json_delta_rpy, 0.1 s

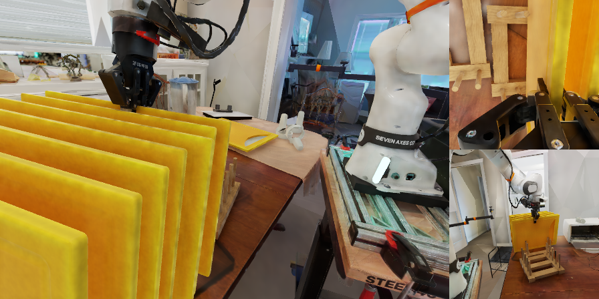R 527 338 289, -1 21 -98, 1 98 21, 13. Camera 258 657 420, 25 -88 -41, -95 -30 7

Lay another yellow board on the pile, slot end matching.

{"arm": {"position": {"x": 0.5, "y": -3.0, "z": 11.5}, "grip": 0.00}}
